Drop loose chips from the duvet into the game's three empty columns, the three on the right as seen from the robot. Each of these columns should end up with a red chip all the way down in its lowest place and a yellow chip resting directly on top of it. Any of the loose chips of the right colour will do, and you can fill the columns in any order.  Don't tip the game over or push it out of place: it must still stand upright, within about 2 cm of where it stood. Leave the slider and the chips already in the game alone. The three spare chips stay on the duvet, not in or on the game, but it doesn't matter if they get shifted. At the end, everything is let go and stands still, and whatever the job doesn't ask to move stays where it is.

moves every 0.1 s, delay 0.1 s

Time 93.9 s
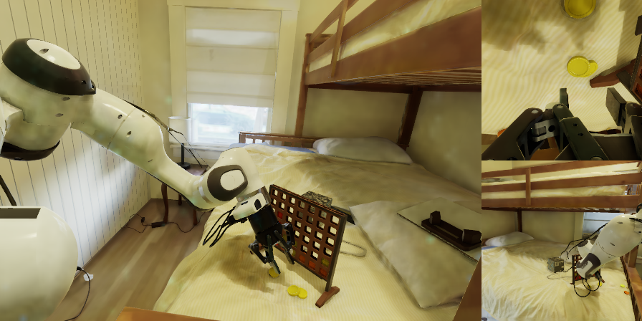C517 R536618378546581465584472546044e412512352

R514512495492496497500
R514509495493496498500
R513508495494497498500
R512505496495497498500
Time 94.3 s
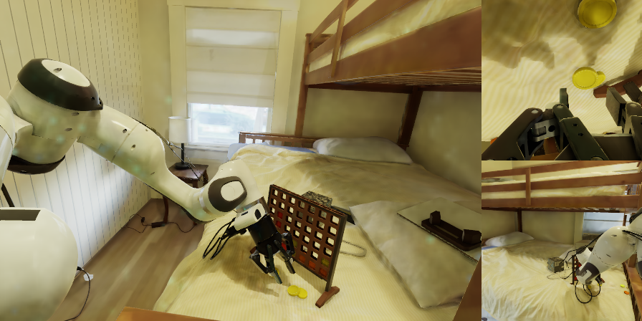C517 R538624377548579462582475551044e413518354

R510504496496498498500
R509502496496498498500
R509502496496498498500
R509502496496498498500
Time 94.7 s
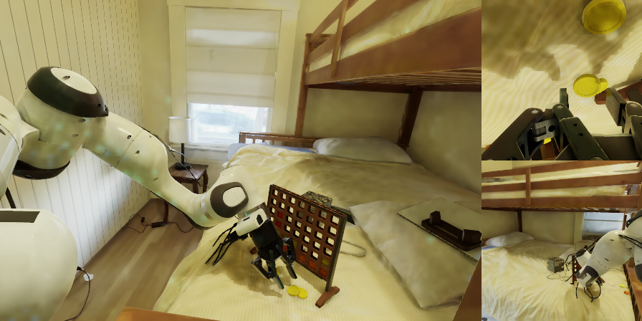C517 R539628377549578461581475553044e414521355

R509501497496498498500
R508498497496498498500
R507495498497499498500
R506493498497499498500
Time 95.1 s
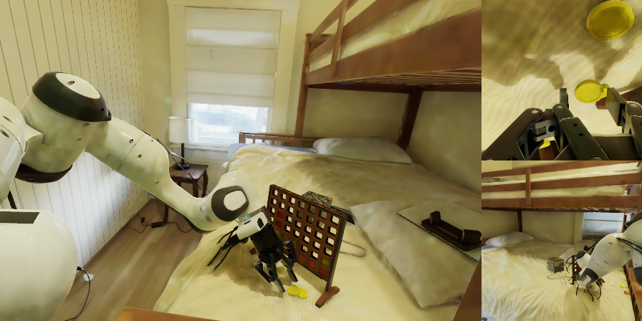C517 R540630376550577460581476554044e415523356

R505493498497499499500
R505492497
R505493497
R503494498
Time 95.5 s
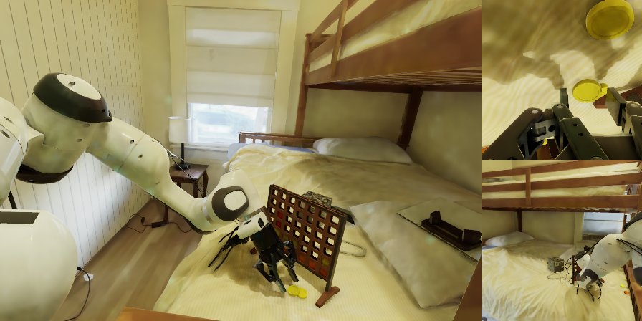C517 R541630376551576459580477556044e415523356

R502495499
R500497499
R498498499
R497499499
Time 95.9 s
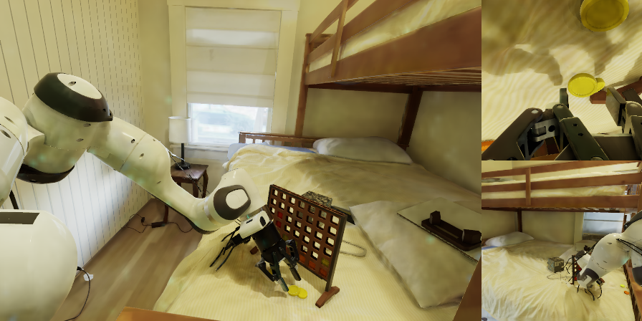C517 R542628376551575459579477556044e415523356

R497500499
R497500499
R497500499
R497500499
R497500500
R497499500
R498499501
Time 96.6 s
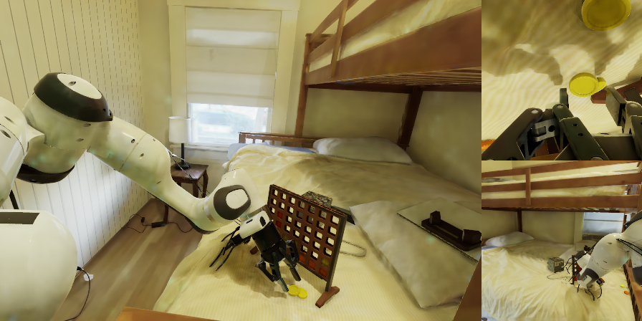C517 R542628376551575458580477556044e415523356

R498499500
hold
hold
hold
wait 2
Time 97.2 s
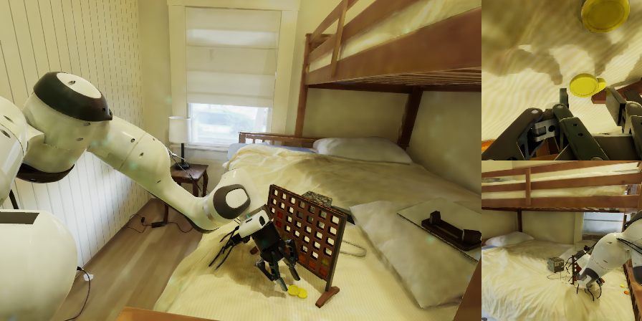C517 R541628376551576458580477555044e415522356

hold
R501501498502498501500
R502501497504495502500
R503503497507492503500
R503505497509488505500
R502509498508489505500
R502510499507492505500
